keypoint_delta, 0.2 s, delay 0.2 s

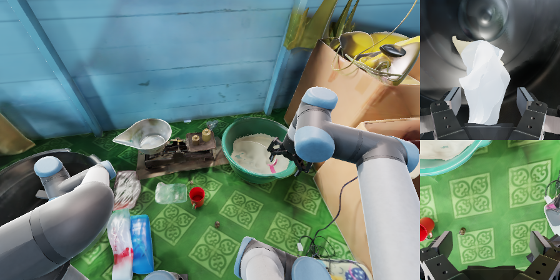R 271 568 381, -3 100 -4, 76 -1 -65, 85. L -662 843 418, -32 94 14, -95 -33 1, 61. Camera 1008, 1 75 66, 100 -1 0

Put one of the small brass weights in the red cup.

R500500500 L507482497495498500505501500
